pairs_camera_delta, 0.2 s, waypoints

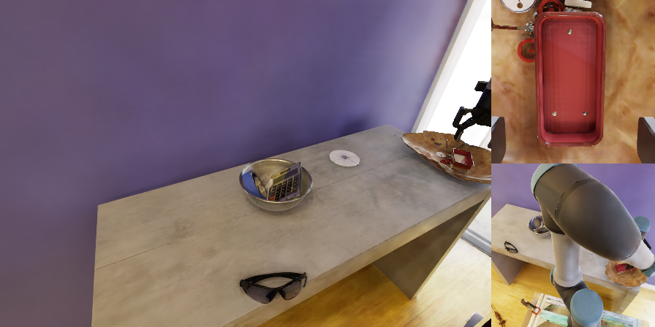R 692 -68 723, 2 83 56, 84 29 -46, 70. Camera 477, -1 -83 -56

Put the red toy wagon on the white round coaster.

position x=+3 y=+10 z=+13 rotation rx=+0.0 ry=-0.1 rz=+0.0 grip=-1
